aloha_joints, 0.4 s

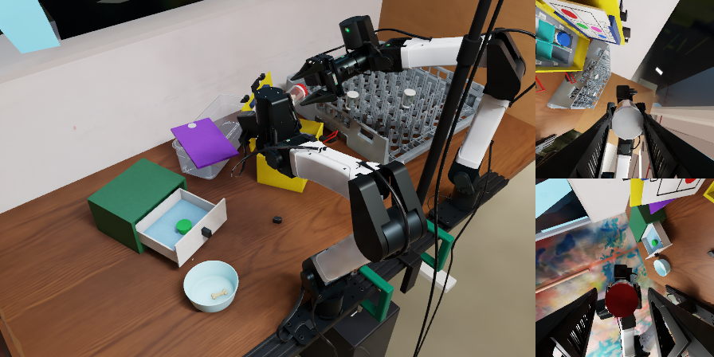R joints 23 86 70 -7 -53 89, 340 28 319, 22 94 -25, -37 -16 -92, 61. L joints -8 61 42 9 43 -108, 321 92 316, 63 -77 -12, 37 16 92, 38. Camera -356 698 881, 58 -48 -66, -63 -77 0
[-0.139, 1.057, 0.738, 0.152, 0.755, -1.888, 0.40, 0.398, 1.507, 1.224, -0.126, -0.928, 1.561, 0.63]

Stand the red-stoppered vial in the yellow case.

[-0.139, 1.057, 0.738, 0.152, 0.755, -1.888, 0.00, 0.390, 1.500, 1.229, -0.141, -0.935, 1.556, 0.53]
